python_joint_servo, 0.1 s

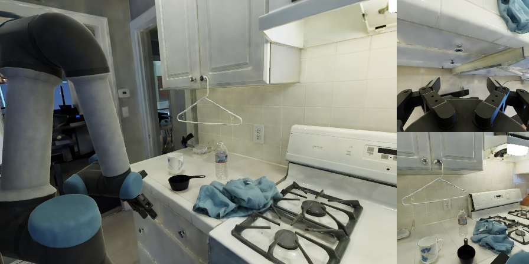R joints -155 -74 155 -177 -122 26, 273 134 -14, 32 -44 -84, -11 -90 42, 85. Camera -85 -446 443, 74 64 -21, 65 -76 -6
arm.servo_j([-2.698, -1.293, 2.701, -3.097, -2.132, 0.449])
arm.gripper.move(0.085)

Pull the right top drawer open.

arm.servo_j([-2.711, -1.253, 2.693, -3.148, -2.131, 0.431])
